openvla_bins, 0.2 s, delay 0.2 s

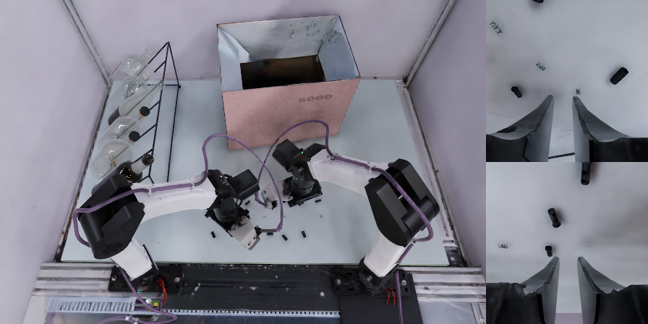R 203 95 1005, 6 44 90, -33 -84 43, 20. L -61 158 976, 10 48 87, -67 68 -31, 19. Camera 954, -3 -51 -86

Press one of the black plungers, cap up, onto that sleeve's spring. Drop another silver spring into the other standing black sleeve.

128 128 128 128 129 128 59 129 128 128 129 128 129 59
